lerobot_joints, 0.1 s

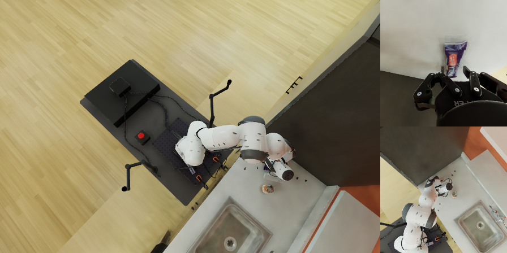R joints 34 37 -2 -120 51 146 -134, 431 342 20, -22 36 -91, -87 -49 2, 62. Camera 155 -225 1423, -23 25 -94, 75 67 0
{"j1.pos": 34.3, "j2.pos": 36.7, "j3.pos": -1.7, "j4.pos": -119.9, "j5.pos": 51.1, "j6.pos": 146.1, "j7.pos": -134.3, "grip.pos": 71}

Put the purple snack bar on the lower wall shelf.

{"j1.pos": 34.1, "j2.pos": 37.0, "j3.pos": -1.4, "j4.pos": -120.0, "j5.pos": 51.2, "j6.pos": 147.6, "j7.pos": -134.8, "grip.pos": 24}
